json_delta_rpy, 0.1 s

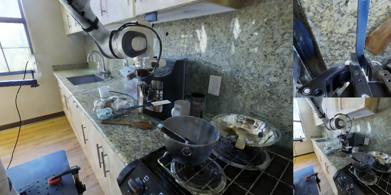R 558 78 178, 7 -2 -100, 28 96 0, 14. Camera 169 -435 443, 56 75 -34, 80 -60 -1

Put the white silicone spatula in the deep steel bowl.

{"arm": {"position": {"x": -0.1, "y": -9.9, "z": 6.3}, "rotation": {"roll": 0.3, "pitch": 0.3, "yaw": -4.4}, "grip": 0.00}}
